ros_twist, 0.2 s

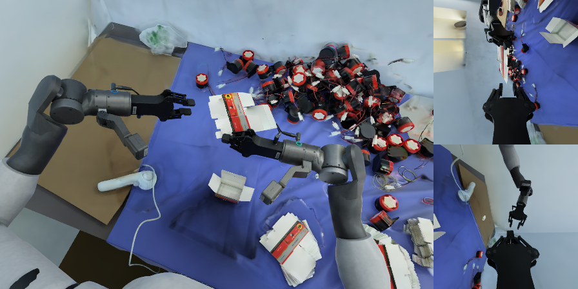R 406 99 289, -7 100 -2, 3 2 100, 1. L 447 209 313, 51 -79 -34, -18 29 -94, 28. Camera 115 14 807, 45 16 -88, 34 -94 0

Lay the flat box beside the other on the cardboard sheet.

right_twist: {linear: {x: 0.003, y: -0.005, z: -0.010}, angular: {x: -0.02, y: 0.02, z: -0.02}}
right_gripper: {position: 0.000}
left_twist: {linear: {x: 0.001, y: 0.004, z: 0.001}, angular: {x: 0.00, y: 0.00, z: 0.01}}
left_gripper: {position: 0.029}
